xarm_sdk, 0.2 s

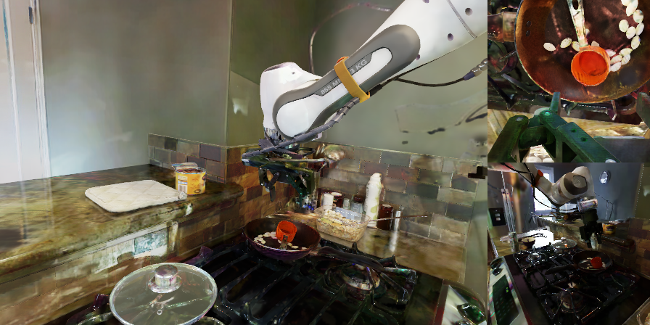R 580 -162 177, 2 -31 -95, 99 14 -2, 78. Camera 211 488 413, 62 -77 -18, -77 -63 6
arm.set_servo_cartesian([579.7, -162.0, 176.8, -178.6, 18.1, 98.3])
arm.set_gripper_position(754)

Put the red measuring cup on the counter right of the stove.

arm.set_servo_cartesian([582.3, -170.3, 125.8, -179.6, 17.9, 98.3])
